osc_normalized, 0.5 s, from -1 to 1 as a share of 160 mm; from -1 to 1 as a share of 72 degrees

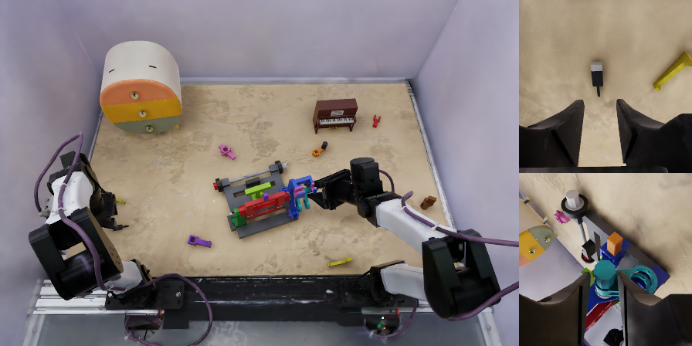R 275 -143 86, 55 48 -68, -67 -24 -70, 30. L 195 420 62, -4 24 -97, 99 16 0, 35. Camera -162 13 966, 49 -1 -87, -1 -100 0

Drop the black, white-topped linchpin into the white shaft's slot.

[0.000, 0.000, 0.000, 0.000, 0.000, 0.000, 0.36, -0.007, 0.018, -0.130, 0.008, -0.004, 0.008, 0.20]
